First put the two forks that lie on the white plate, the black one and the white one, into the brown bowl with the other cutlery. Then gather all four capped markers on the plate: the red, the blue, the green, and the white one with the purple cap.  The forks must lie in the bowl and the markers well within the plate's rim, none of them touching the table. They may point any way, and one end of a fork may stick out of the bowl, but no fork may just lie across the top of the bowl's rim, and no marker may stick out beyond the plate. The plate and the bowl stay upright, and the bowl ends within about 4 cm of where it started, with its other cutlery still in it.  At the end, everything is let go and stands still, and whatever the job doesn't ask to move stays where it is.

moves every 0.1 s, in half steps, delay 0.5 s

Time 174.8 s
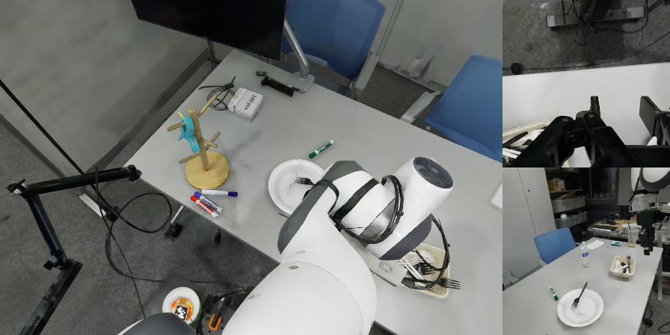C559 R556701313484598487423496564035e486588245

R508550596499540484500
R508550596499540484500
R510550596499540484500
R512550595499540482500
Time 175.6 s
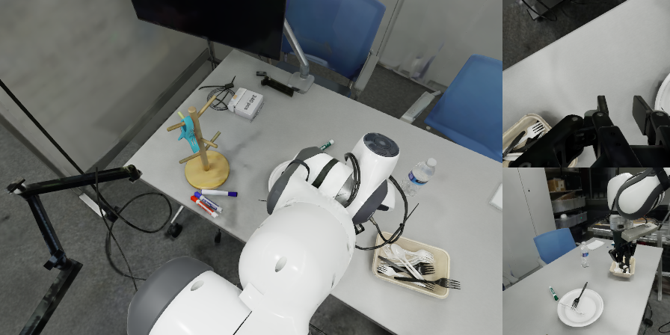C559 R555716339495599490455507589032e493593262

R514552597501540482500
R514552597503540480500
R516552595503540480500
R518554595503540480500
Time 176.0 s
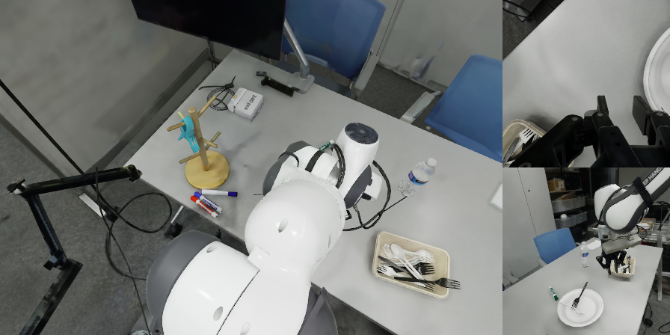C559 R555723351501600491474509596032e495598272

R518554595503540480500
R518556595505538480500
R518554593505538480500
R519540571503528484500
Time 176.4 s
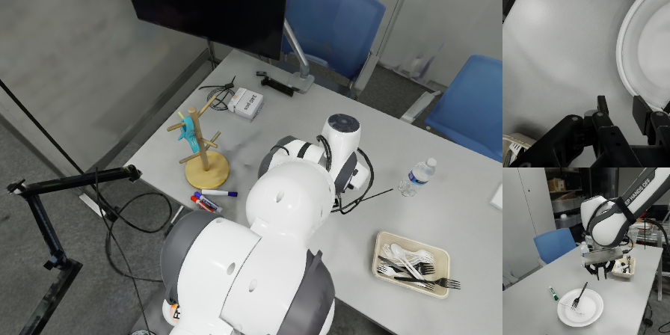C559 R554731364507599491495509599032e497604282

R519536561503524486500
R520532555503522486500
R518530549505520486500
R514528545504518488500
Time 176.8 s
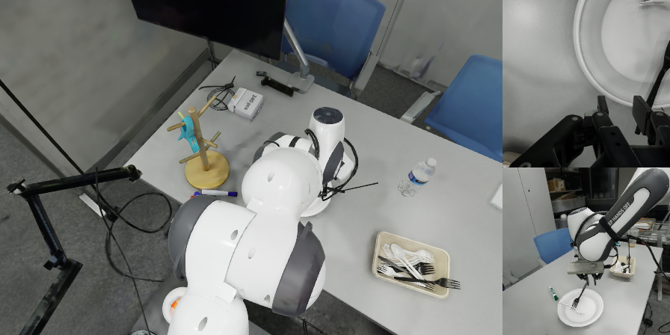C559 R554739376512599492515506599032e496612292

R513520535502512490500
R513516529502512492500
R513514525502510492500
R511514522502510492500
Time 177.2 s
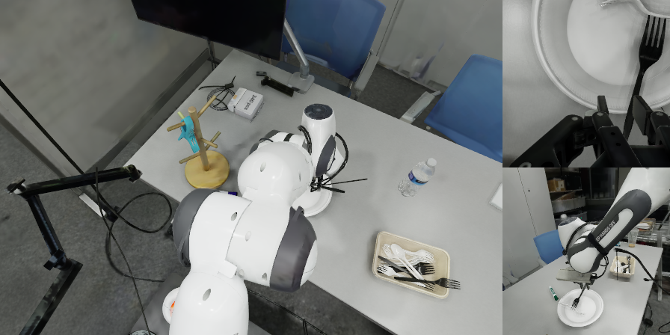C559 R555744383516598492527504596032e495619298

R509516520502510492500
R509518520502510492500
R509518520502508494500
R509514518502506494500
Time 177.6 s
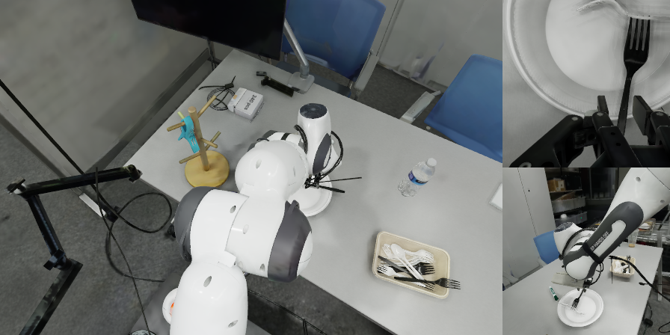C559 R555747387518598492532502595032e495623301

R509508516502504494500
R507504514502504496500
R507500512
R506498510
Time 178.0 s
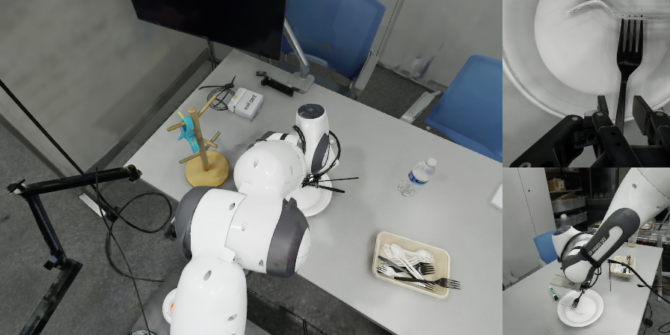C559 R555750388520598492536501593032e495625303

R506498508
R506500508
R504500506
R502502506
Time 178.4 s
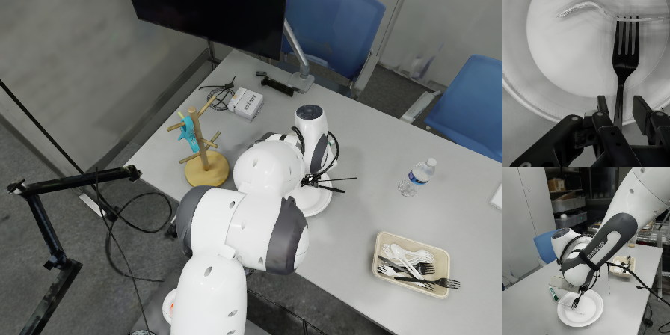C559 R556751389520598492537500593032e494626304

hold
hold
hold
hold
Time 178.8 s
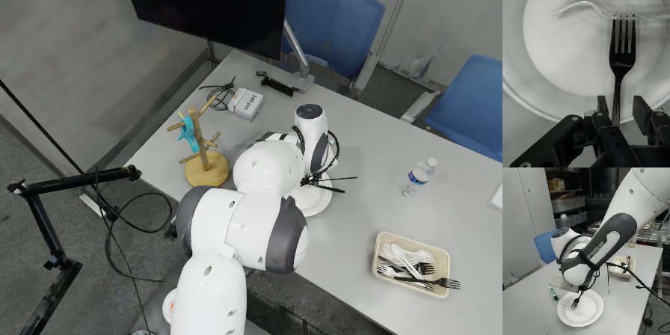C559 R556751390521597492538499592032e494626304

hold
hold
hold
R500516498500500496500
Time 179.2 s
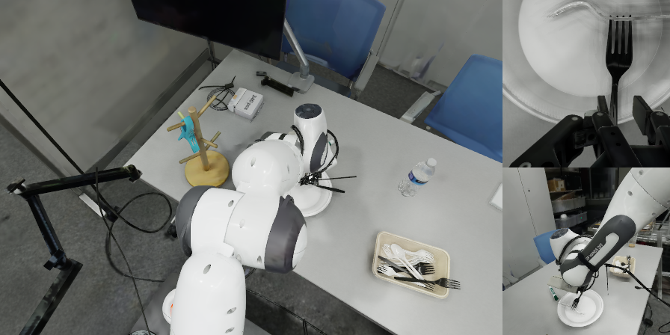C559 R557751390522597492538499592032e494627305

R504532498500502490500
R504546498501500486500
R504554496501500484500
R504546494501498486500
R504536494500498488500
R506522492500498490500
R506512492500498492500
R504504490498498494500
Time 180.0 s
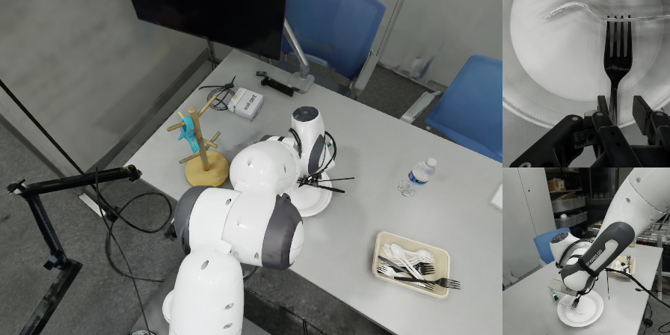C559 R557755391525597493539497592032e493629306

R504500490
R502498490
R502498490
R502498490
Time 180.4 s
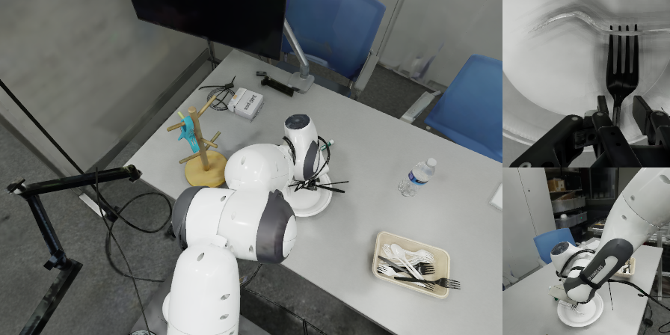C559 R557761391529595493539494592032e491633309

R500498492
R498498492500498498468
R498498496500500500468
R498496496500500500471
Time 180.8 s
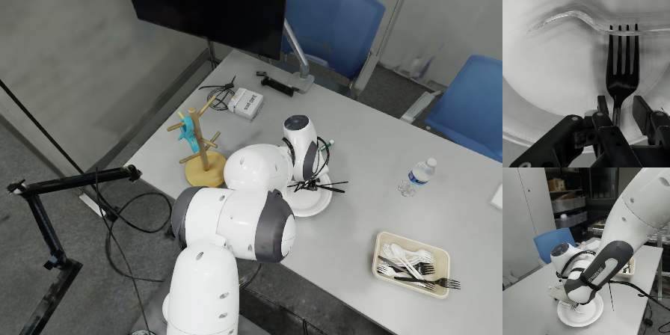C559 R557761391530595493539494592032e490634309

R498494498500500500482
R498494498500500500487
R498494498500500500487
R498496498500500500487
